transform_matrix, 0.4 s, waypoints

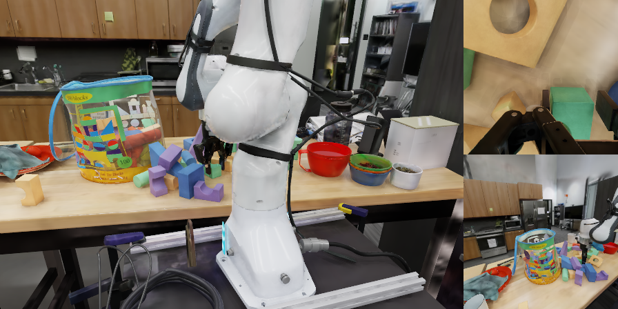R 341 10 29, -2 0 -100, -39 92 0, 51. Camera -494 203 421, 89 -26 -37, -28 -96 0
matrix: -0.922 -0.386 -0.019 0.341 -0.386 0.923 -0.003 0.010 0.019 0.005 -1.000 0.029; gripper: 0.051

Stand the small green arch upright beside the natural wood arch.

matrix: -0.921 -0.391 0.004 0.346 -0.391 0.921 -0.001 0.010 -0.003 -0.003 -1.000 0.026
